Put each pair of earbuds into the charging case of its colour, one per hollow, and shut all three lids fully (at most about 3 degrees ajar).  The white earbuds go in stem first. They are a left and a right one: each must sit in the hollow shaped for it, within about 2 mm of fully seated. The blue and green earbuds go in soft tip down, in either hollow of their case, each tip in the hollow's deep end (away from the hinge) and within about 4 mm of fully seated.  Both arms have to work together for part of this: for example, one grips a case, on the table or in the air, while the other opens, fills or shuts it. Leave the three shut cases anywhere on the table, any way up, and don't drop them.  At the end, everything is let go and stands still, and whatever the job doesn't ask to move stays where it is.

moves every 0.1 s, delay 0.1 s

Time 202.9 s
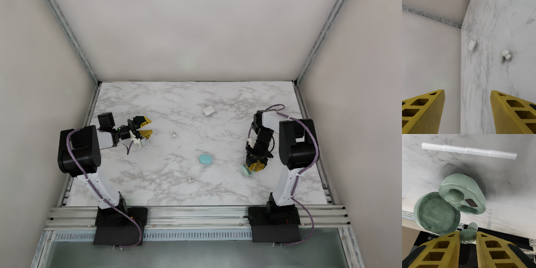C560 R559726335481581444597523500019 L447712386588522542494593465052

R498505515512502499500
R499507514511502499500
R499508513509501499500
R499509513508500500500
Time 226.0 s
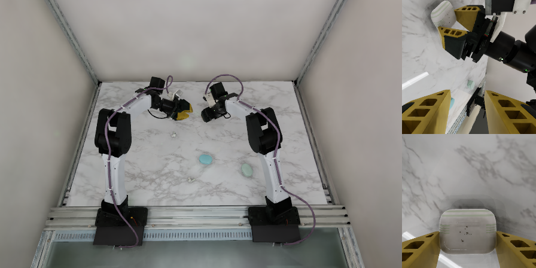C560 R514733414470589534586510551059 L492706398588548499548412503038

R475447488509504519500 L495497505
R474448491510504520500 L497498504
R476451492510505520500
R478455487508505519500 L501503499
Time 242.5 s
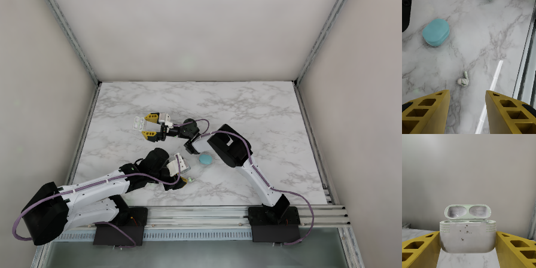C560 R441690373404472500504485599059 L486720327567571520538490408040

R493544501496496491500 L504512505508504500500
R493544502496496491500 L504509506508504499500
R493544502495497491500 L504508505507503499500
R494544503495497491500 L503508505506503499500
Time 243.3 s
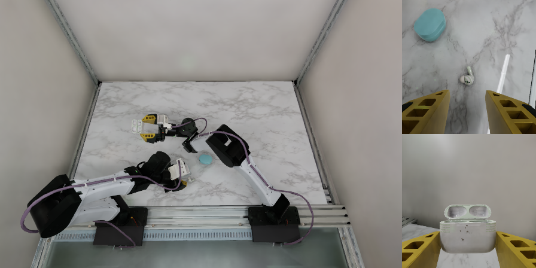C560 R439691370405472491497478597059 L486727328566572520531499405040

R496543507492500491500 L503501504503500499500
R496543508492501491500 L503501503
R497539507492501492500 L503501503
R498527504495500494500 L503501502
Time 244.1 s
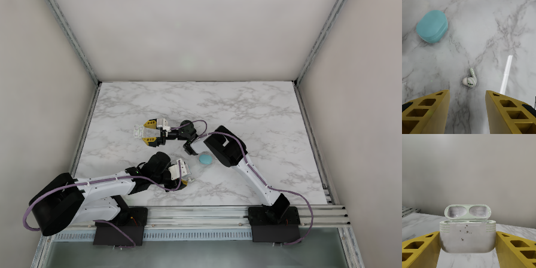C560 R439703372402480492495486599059 L486727329567571522531501405040

R501495499
R501495499
R501495499
R501495499
R501495499
R501495499
R501495499
R501495499 L503504499499501500500
R501496499 L507507498499503499500
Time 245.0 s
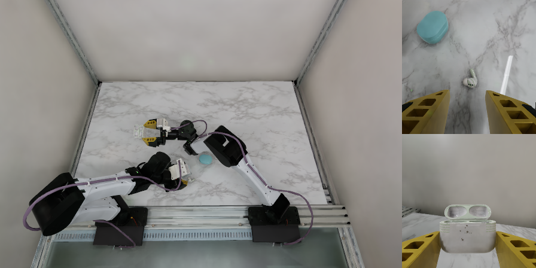C560 R439703372402480492495486599059 L487727329567571523531501405040

R501496499 L510511499499504499500
R501496499 L513511500500504498500
R501496499 L514506500501504497500
R500496499 L514503500502504496500
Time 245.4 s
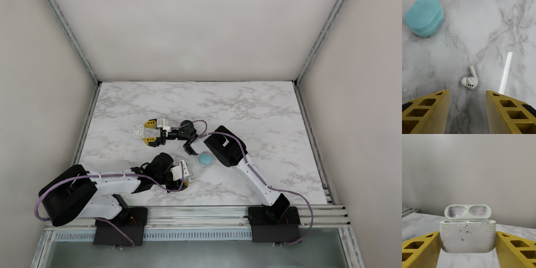C560 R439703372402480492495486599059 L487733329565574520530500405040

R500497500 L513501501502504496500
R500497500 L511502501501503496500
R500497500 L510502500501503497500
R500497500 L510502500501502497500
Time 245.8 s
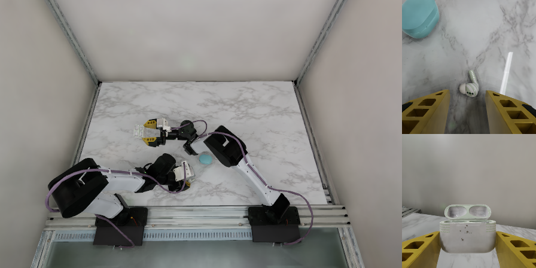C560 R439703372402480492495485599059 L489736330565573520529501404040

R500497500 L509500499501502497500
R500498500 L507500499501502497500
R500498500 L506500499500501497500
R500498500 L505501499
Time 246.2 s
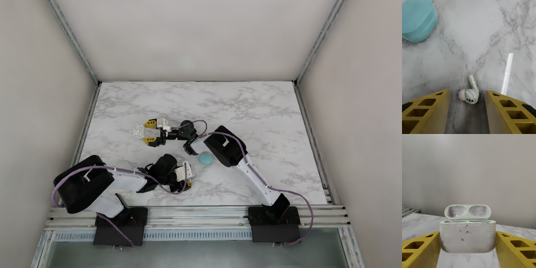C560 R439703372402480492495486599059 L491737330567572520528501404040

R500498500 L505501498
R500498500 L503502497499501499495
R500498500 L502502496499501500495
L501502496498501500494
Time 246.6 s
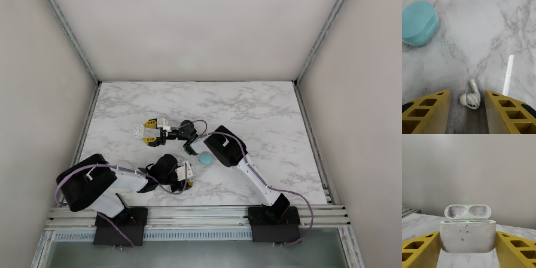C560 R439703372402479492495486599059 L492736331568570521527502404038

L501502496
L501502496
L501502496
L501501496
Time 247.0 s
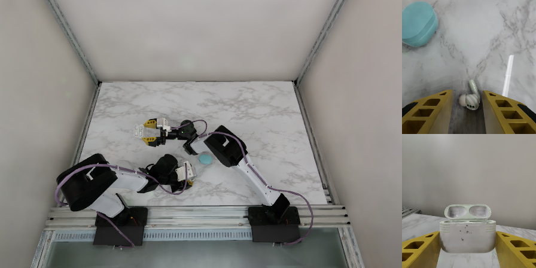C560 R439703372402479492495485599059 L492736331568570521527502404033

L500502497
L499502498498501500495
L499501498498500500495
L499501498499500501492
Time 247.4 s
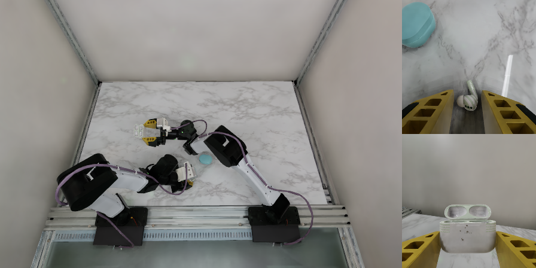C560 R439703372402479492495485599059 L493737330568570520526502404031

L499501500499500501494
L499501500
L498501500
hold
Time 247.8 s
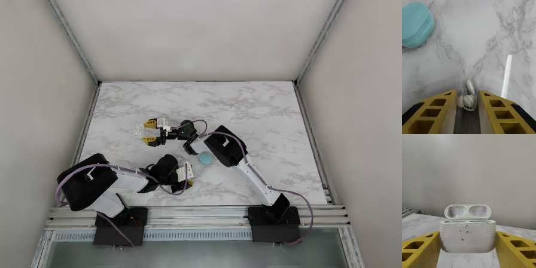C560 R439703372402479492495485599059 L493737330569570519526501403024

hold
L499501499499500501495
L499501499499500501495
L499501499500500501492
L499501500500500501495
L499501500500500501495
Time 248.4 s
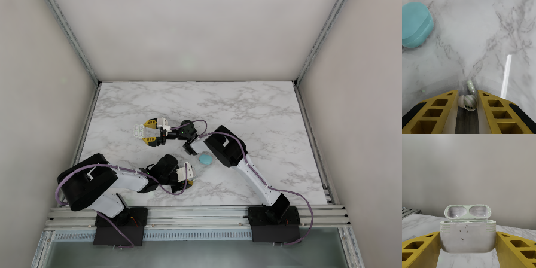C560 R439703372402479492495485599059 L493737330569570519526501403021

L499501500500499501506
hold
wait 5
R499500497 L499495500
R498499495501499501500 L499489500
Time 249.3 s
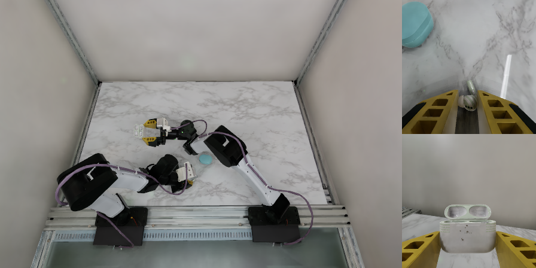C560 R439703372402479492495485599059 L493737330568571519526501403021

R498499495 L496474502503501504500
R498499496 L495461505507502507500
R498500496 L497450508511503508500
R498500496 L492449512512504509500
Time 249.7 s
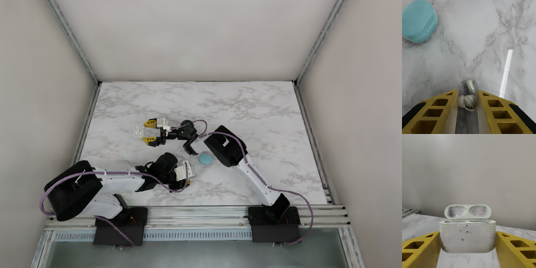C560 R439702372403479492495485599059 L490731329563575520527503404021

R498499496 L483457512510504512500
R498499496501499501500 L477461513509505514500
R498500496 L482472511508504510500
R498499495 L480470513508504508500
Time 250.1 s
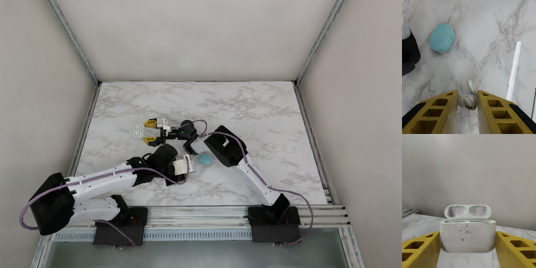C560 R439702372403479492495485599059 L487717332555580524522514404021

R498500495 L477468514508505508500
R497500495 L476458520509505508500
R497500495 L486462517509505504500
R497500495500498500500 L483465515509507505500
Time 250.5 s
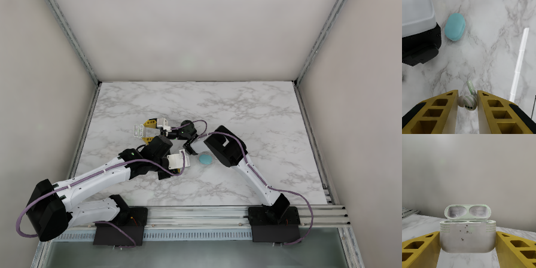C560 R439702371403478492495484599059 L479710335547584526519519404021

R497500495 L478468515507507507500
R497500496 L473461520508507508500
R498500497 L484466516508507504500
R497500496 L482471514507508505500
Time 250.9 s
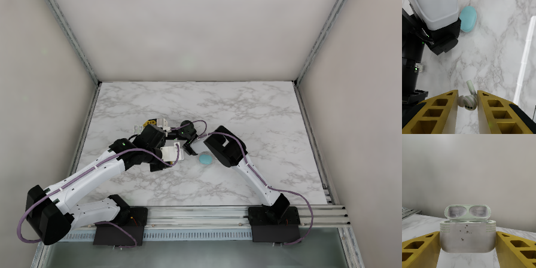C560 R439702371403478491494484599059 L472701340541587528514524404021

R497499496 L476475514505509507500
R497499496 L471468520505509508500
R497499496500499501500 L483474517505508505500
R497499496 L482479513503510506500
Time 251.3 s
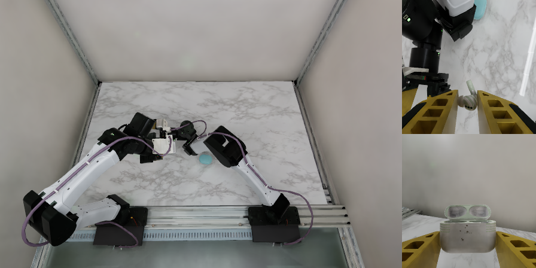C560 R438702370403478491494484599059 L463693344534589529509528404021

R497499496501498501500 L476481512501511508500
R497500497 L469475518502511509500
R498500497 L468475521502513509500
R498501498 L467479519501515510500
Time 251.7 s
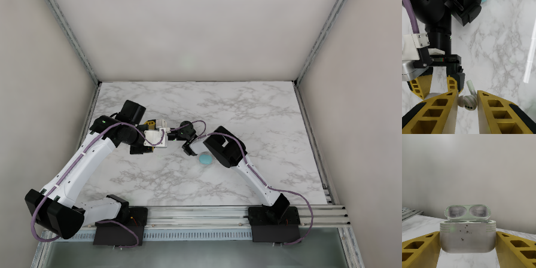C560 R438701369403478489493483598059 L454687349526592527501528404021

R498501498 L465483519500515511500
R498501499 L477488513501513508500
R498501498 L475495514499515509500
R498501498 L472500516498516511500
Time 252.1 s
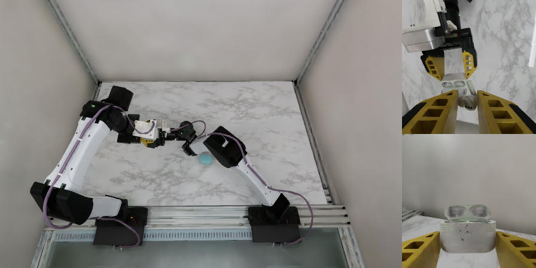C560 R438701369403478489493483598059 L445683354519595524489526404021

R498501498 L470501520498514511500
R498501498500499500500 L478509517499514510500
R498501499 L486513512499514508500
L490515511499512507500
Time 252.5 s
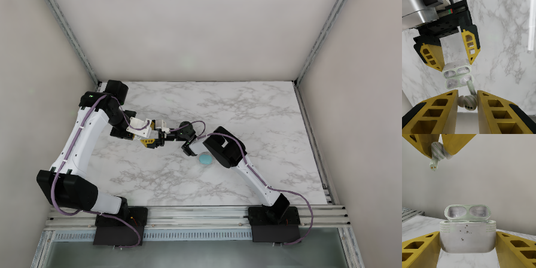C560 R437701368403478488492483598059 L437685359511598518476520405021

R499500500 L491516511499510505500
L491516510499508504500
R499502499 L492515511500506503500
R499502499 L494512512501505503500
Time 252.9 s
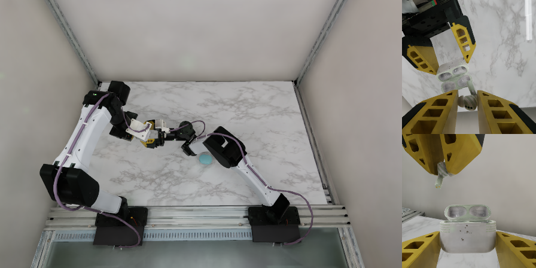C560 R437700368403477488492483598059 L435688359507599513467515407021

R499502499 L497511513502504501500
R499502499500499500500 L500511513503503500500
R499502499 L501511513503503500500
R499502499 L502510513503502500500
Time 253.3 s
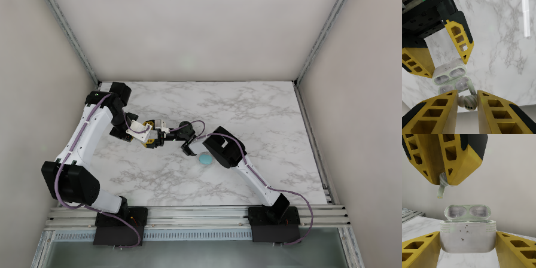C560 R437700368403477487491483598059 L435690359505599512464513407021

R499505498 L502509514504502500500
R499505498 L501508513504502499500
R500505498 L501507512504502499500
R500505499 L502504512504502499500
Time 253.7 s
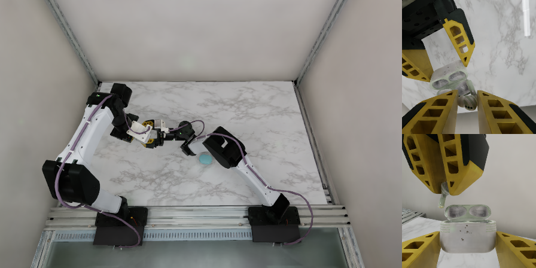C560 R437699367404477487491482598059 L434692359505599511464512407021

R500505500 L502503512504502499500
R501505500 L501503512504502499500
R500505500 L501503512504502499500
R500505500 L502503510503502499500
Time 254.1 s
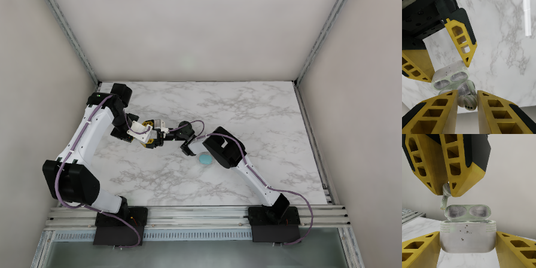C560 R436699367404476487491482598059 L434692360505599513464514408021

R500505500 L502503507
R501505500 L501502504
R501505500
R501505500
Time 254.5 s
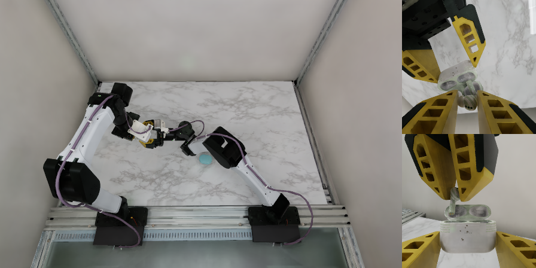C560 R436699367404476487491482598059 L435693362505599515462516409021

R500505500
R500505500
R500505500
R500505500
R500505500
R500503500 L501500499499500497500
R500500500500500500500 L501500499499500494500
L501500500500500494500
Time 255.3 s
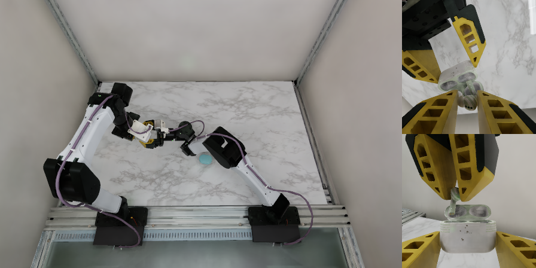C560 R437699367404476487491482598059 L435693362506599514462516409021

L502500500500501494500
L503500499500502495500
L502499500501502496500
L503502501
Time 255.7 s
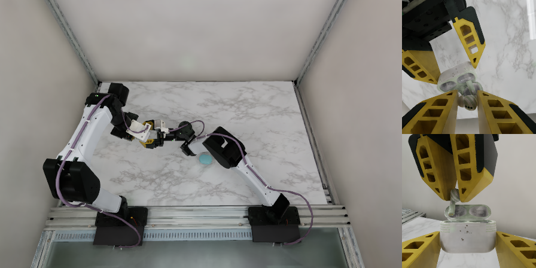C560 R437699367404477487491482598059 L435694362511598514463517409021

L504505501
L504503501
L504503501
L505502502
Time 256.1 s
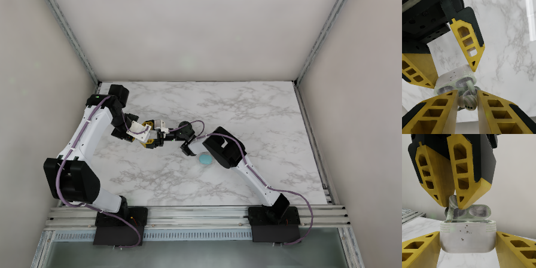C560 R437699367404477487491482598059 L435696362512598513462517409021

L506504501
L505504501
R500498500 L504503501
R500497500 L504502500
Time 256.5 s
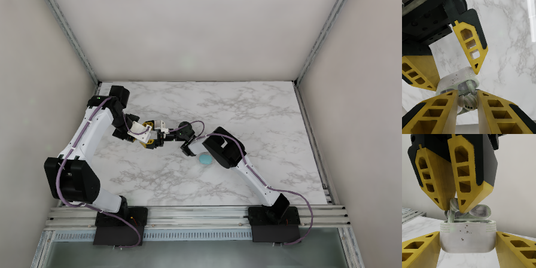C560 R437700367404477487491482598059 L436697363514598514462518409021

R500496500 L503501500
R500496500 L503501499
R500496500 L502500499
R500496500 L502500498
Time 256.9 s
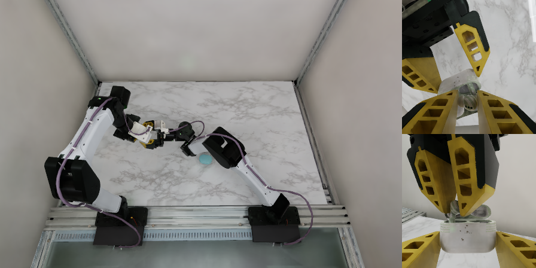C560 R437700367404477487491483598059 L436698363514598514462518409021

R500496500 L502500498
R500496500 L502500498
R500497500
R500497501 L500498499
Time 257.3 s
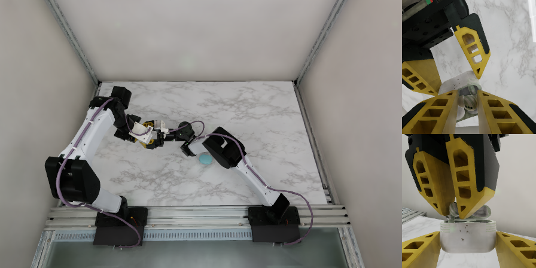C560 R436700367404477487490483598059 L437698363514598514462518409021

R500497500 L500498499
R500497500 L500498499
R500497501 L500498499
R500497501 L500498499
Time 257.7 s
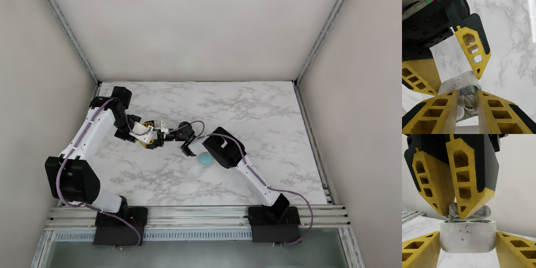C560 R436700367404477487490483598059 L437698363513598514463518409021

R500497500 L500498499
R500497500 L500498499
R500497501
R500497500 L501500498
R500498501 L501501497
R500498501 L501501498
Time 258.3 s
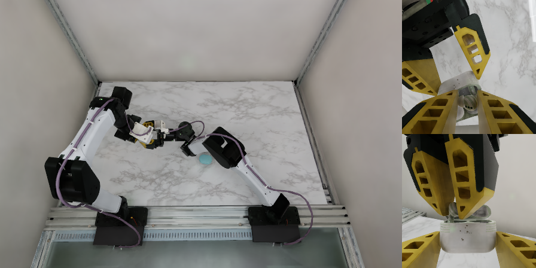C560 R437700367404477486490482598059 L437698363513598514462518409021

R500498501 L501501498
R500498501 L501501499499500499514
R500498501
R500498501 L500501498499500499496
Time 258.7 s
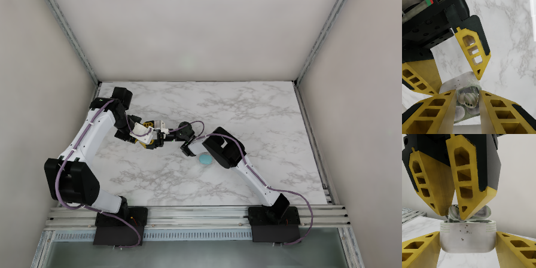C560 R436700367404477486490482598059 L437698363513598515462519409029

R501498503 L500502498498499499492
R501497503 L500502498498499499494
R501497502
R500498501
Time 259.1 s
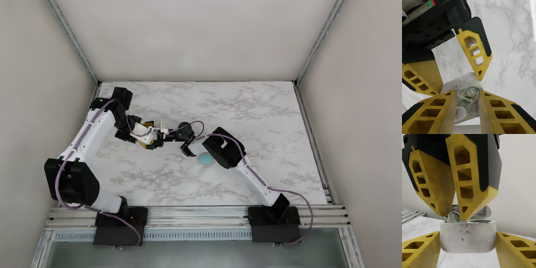C560 R436700366404477486490482598059 L437698362513598515462519409024

R500497500
R500498500 L501501498
R500498500 L501501498
R500498501 L501501498
R500498501
R500498500
R500498500
R500498500
R500498500 L498495497
R500498500 L496490496498500500500
R500498500 L494479494
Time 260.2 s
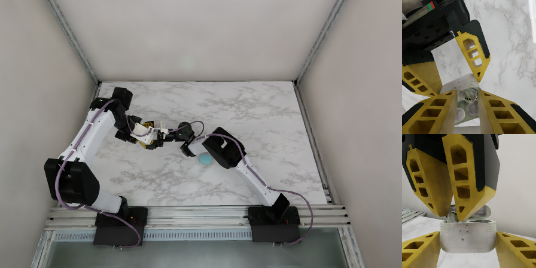C560 R436700367404477486490482598059 L438698361514598513463518409023

L492468497
L491463500
L491464498
R507499510500501500500 L493477499504494499500
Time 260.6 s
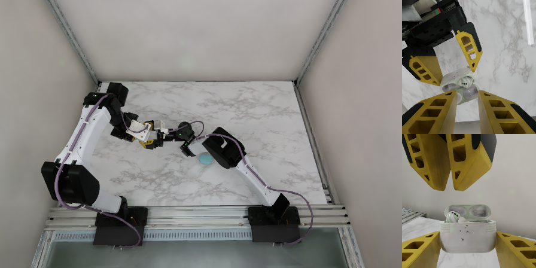C560 R436700367404476486491482598059 L437690360515598513464517408023

R513498520500502500500 L496488502507488496500
R517498526500502499500 L500496505510483493500
R520497529500502499500 L504496508513480492500
R519497526500502499500 L507495516517477491500
